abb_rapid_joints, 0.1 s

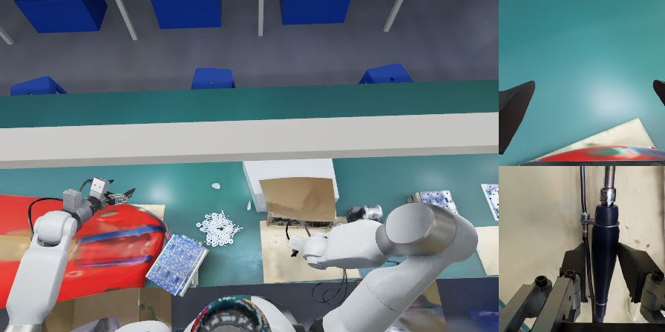R joints 79 62 -146 138 96 -24 17, 304 -260 42, 24 -10 -97, 90 -35 25, 29. L joints 95 -10 -66 -100 -66 35 25, 528 447 195, 73 -32 -60, -39 -92 1, 98. Camera 76 -39 1175, 47 0 -88, -3 -100 -2
T_ROB_R: MoveAbsJ [79.4,61.9,-145.8,138.1,95.7,-24.1,16.7], vmax, fine, tool0;
T_ROB_R: g_MoveTo 28.7;
T_ROB_L: MoveAbsJ [94.9,-10.1,-65.7,-100.4,-66.4,35.0,24.9], vmax, fine, tool0;
T_ROB_L: g_MoveTo 98.4;

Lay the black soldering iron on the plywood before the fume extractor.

T_ROB_R: MoveAbsJ [78.5,66.5,-144.6,136.2,82.4,-21.0,10.0], vmax, fine, tool0;
T_ROB_R: g_MoveTo 9.6;
